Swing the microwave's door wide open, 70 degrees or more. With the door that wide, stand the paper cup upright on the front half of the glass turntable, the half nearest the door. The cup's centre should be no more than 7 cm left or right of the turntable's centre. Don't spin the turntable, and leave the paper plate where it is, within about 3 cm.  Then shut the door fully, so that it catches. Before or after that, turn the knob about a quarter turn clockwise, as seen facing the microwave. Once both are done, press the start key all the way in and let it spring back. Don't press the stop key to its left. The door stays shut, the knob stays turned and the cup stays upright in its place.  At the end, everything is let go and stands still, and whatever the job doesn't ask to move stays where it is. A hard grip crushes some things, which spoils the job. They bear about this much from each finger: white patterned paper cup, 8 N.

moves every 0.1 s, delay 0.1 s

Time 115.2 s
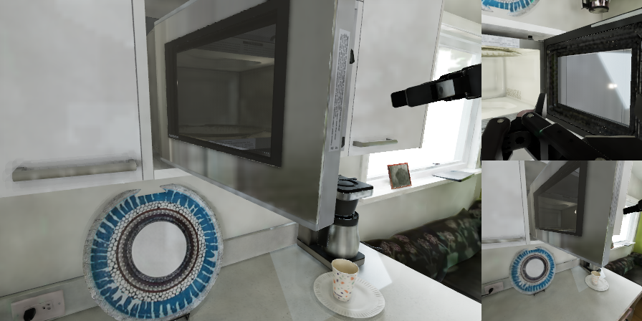C512 R554500345409528531467499406088e692541260

R563563549500493496500
R561562548500492496500
R559561546500492496500
R557560546500491496500
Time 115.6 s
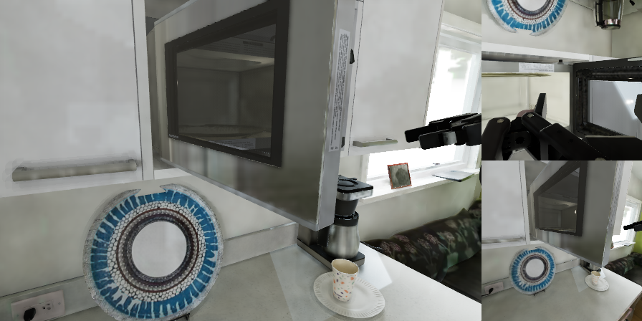C512 R574515365410532530467499405088e699546263

R554561546500491497500
R552561547500491497500
R547565547500491497500
R542568548500491497500
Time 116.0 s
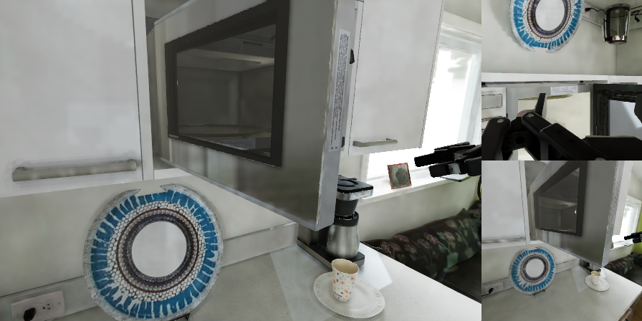C512 R592531383410534528470499405088e704548267

R534573549500492496500
R528576550500492496500
R519580550500491496500
R513582550500491497500
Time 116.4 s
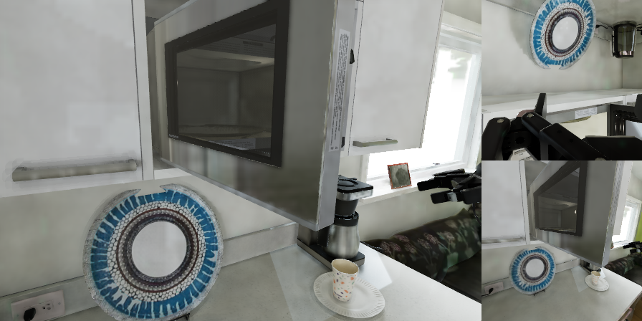C512 R605551400411537527471499404088e707546274

R506584551500491497500
R501585552501492498500
R497587551501493497500
R495589551501493497500
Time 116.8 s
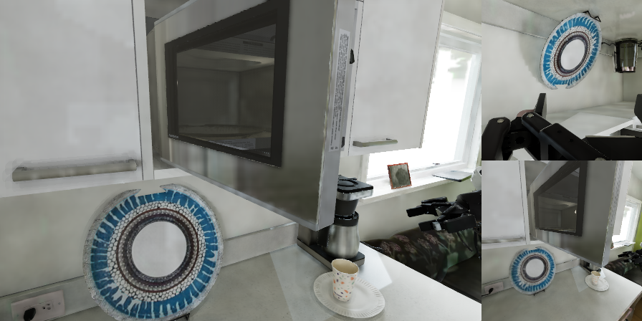C512 R610575416411538523474498403088e709543289

R494590550501493497500
R493589549501493498500
R483586550501492500500
R481587550501492500500
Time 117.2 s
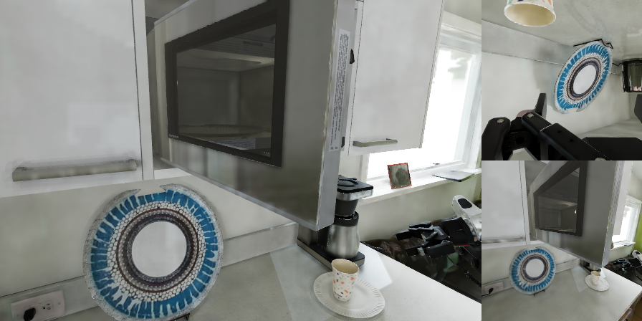C512 R614600432412542522475499403088e711543310

R487585546501493500500
R490581543501494500500
R490568535502494502500
R489559529502494503500
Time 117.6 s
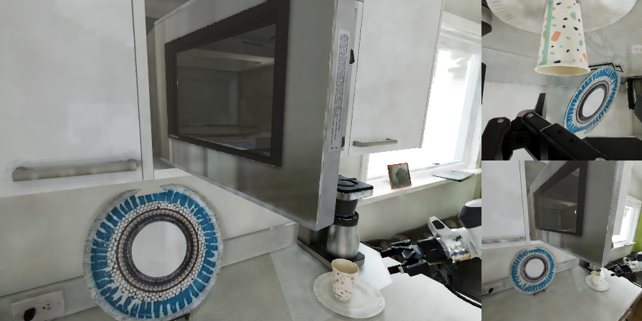C512 R615624447413545520477499403088e711550331

R486544519502494504500
R485533512501495504500
R483521503501495504500
R483514497501495503500
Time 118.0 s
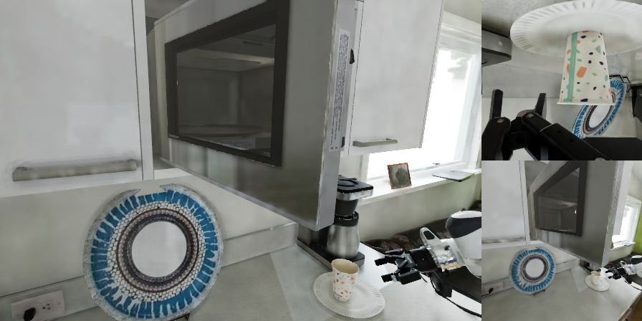C512 R616634454413544520477499403088e711556339

R482511493501495502500
R482510491501494502500
R482511490501494502500
R481511490501494502500
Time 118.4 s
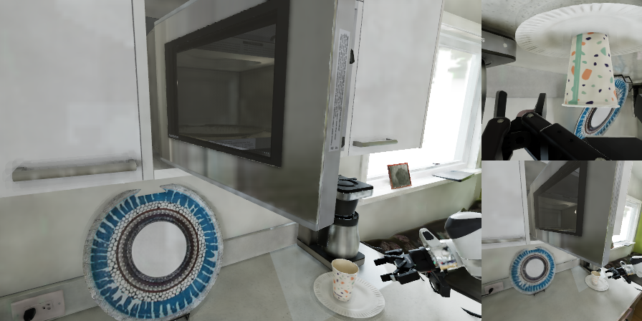C512 R616634454412544520477500403088e711558341

R483510490500495502500
R488506492500496502500
R495502495
R500499497
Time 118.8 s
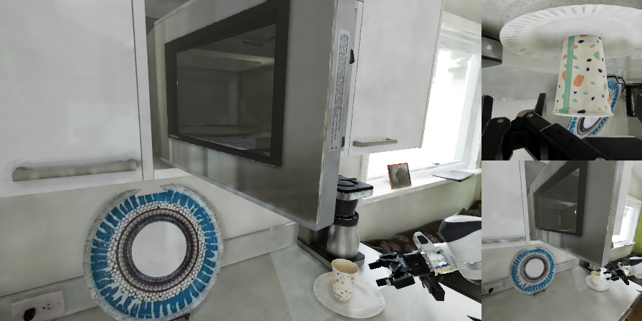C512 R611637452411542516482499402088e711560343

R503498499
R504498500
R504498500
R503499499
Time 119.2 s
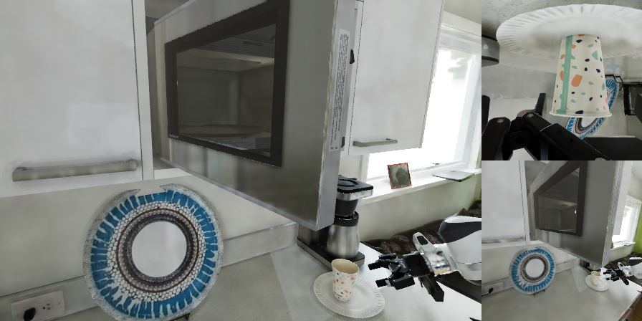C512 R611637452411542516482499402088e711560343

R501499499
hold
hold
hold
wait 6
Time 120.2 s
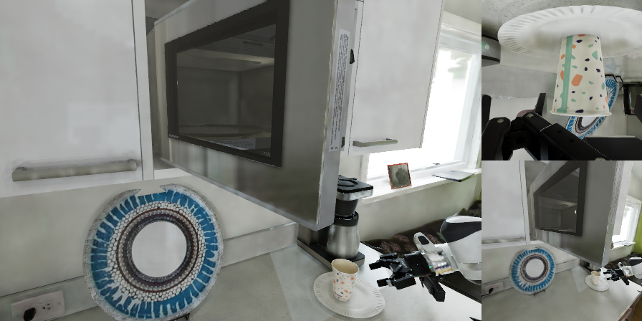C512 R612636452411542516482500402088e711560343

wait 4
R497504501
R494509503
R484519506
R476529510
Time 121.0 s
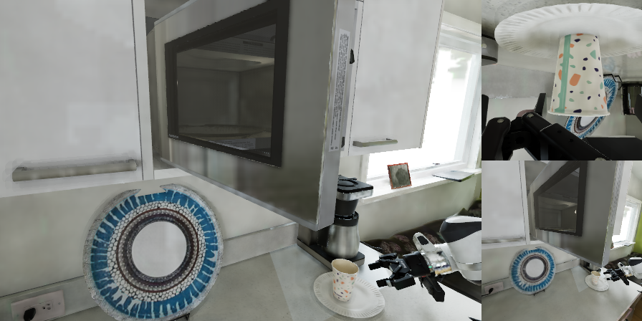C512 R610637451410542515483499401088e711561344

R468534513
R463534516
R462527518
R464521519
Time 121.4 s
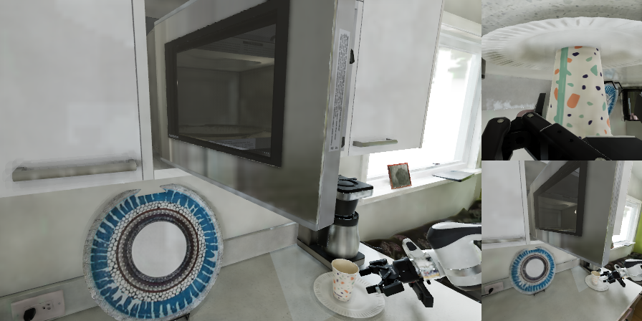C512 R601644452411543514483499401088e708564350

R468516518
R472514516
R479512513
R484512510
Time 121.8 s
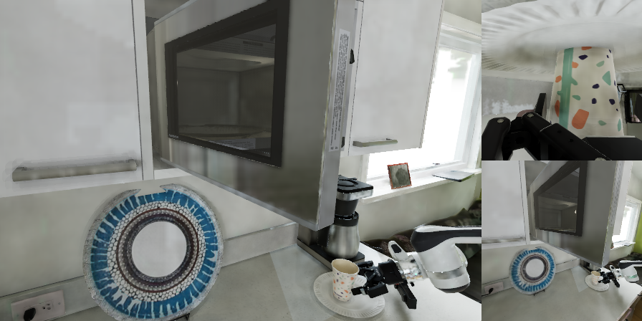C512 R591646454411543514484499401088e705567356

R491510509
R495510508
R498509508
R499509508
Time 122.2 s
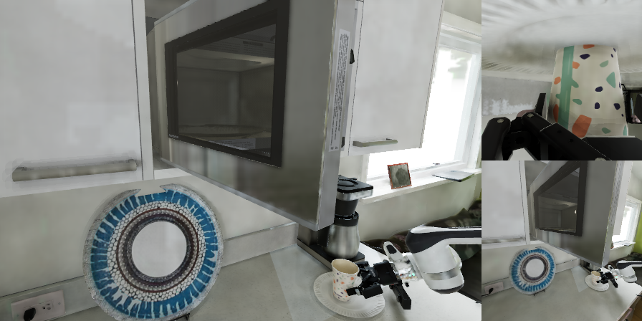C512 R589647454411542515484499401088e704569358

R499509508
R499509508
R498508507
R498505505
R498502504
